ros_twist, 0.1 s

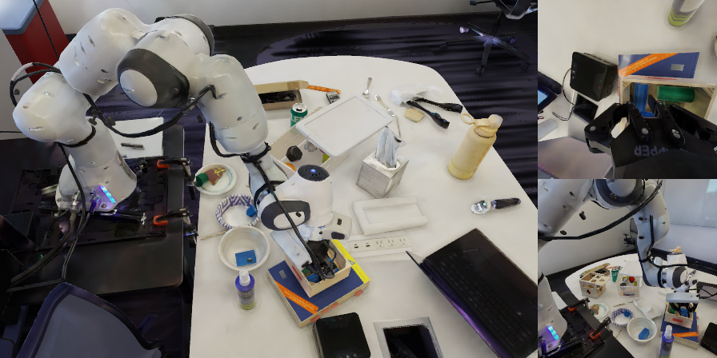R 552 -316 105, 5 -28 -96, -35 89 -28, 37. Camera 353 -753 1087, 9 62 -78, 99 -14 0

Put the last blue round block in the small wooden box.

twist: {linear: {x: -0.001, y: 0.014, z: 0.168}, angular: {x: 0.00, y: 0.00, z: 0.00}}
gripper: {position: 0.042}
